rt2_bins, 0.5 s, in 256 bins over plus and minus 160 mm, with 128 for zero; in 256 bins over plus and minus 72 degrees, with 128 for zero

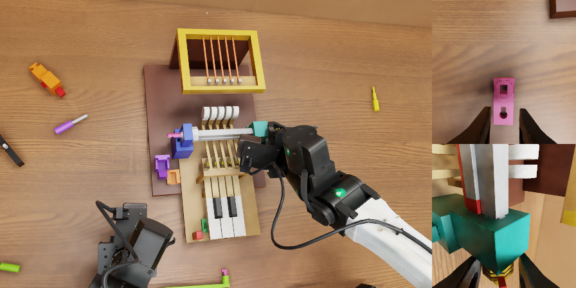R 370 -96 144, 72 5 -69, 69 3 72, 33. L 165 196 60, 37 0 -93, -2 -100 -1, 23. Camera 140 206 860, 27 -23 -93, -6 -97 23

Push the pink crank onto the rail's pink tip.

0 128 128 128 128 128 128 166 132 128 117 128 123 128 99
